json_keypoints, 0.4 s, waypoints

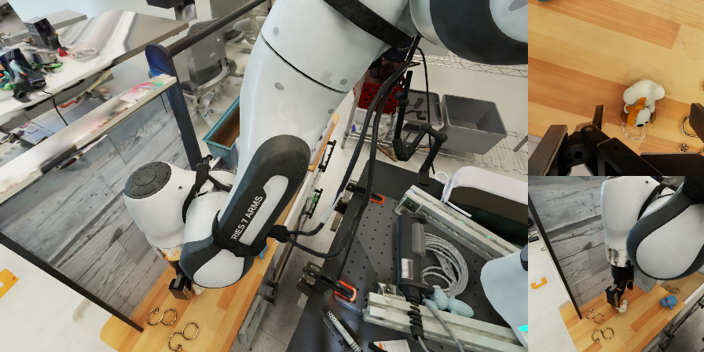R 579 256 191, 0 -1 -100, -42 91 -1, 80. Camera 313 379 807, 35 -57 -74, -85 -53 0
{"arm": {"points": [579.3, 256.9, 310.7, 600.0, 210.6, 191.0, 557.7, 301.3, 190.4]}}

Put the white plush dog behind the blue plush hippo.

{"arm": {"points": [587.6, 259.9, 303.0, 608.7, 215.0, 182.9, 567.1, 305.8, 183.2]}}
